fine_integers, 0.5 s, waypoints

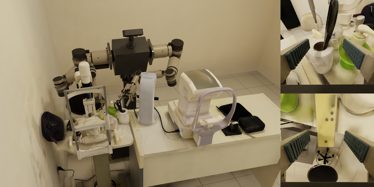R 316 -337 57, 8 2 -100, 23 -97 0, 64. L 402 -149 140, 72 -58 -38, -64 -76 -7, 65. Camera 1888 -385 1265, -80 20 -56, 24 97 0
31646,-33682,5703,-31068,-3699,-1345,6364,40164,-14932,14046,22004,-8614,15191,6464

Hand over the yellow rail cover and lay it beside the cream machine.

31635,-33681,5712,-31063,-3704,-1342,6358,37153,-12342,15890,21973,-8646,15191,6546
